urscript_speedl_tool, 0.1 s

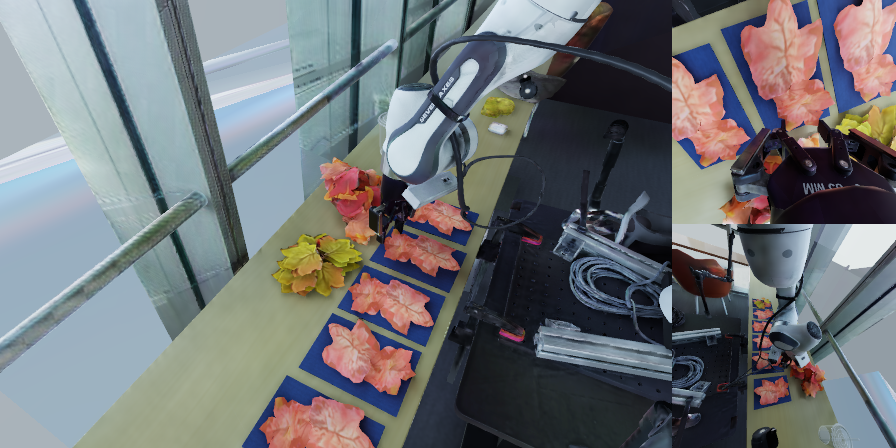R 125 648 664, -7 99 -12, -75 -13 -65, 59. Camera 682, 0 68 73, 100 0 0

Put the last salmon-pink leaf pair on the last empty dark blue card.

speedl(in_tool([0.000, 0.000, 0.000, 0.00, 0.00, 0.00]), a=5)
rq_move(19)
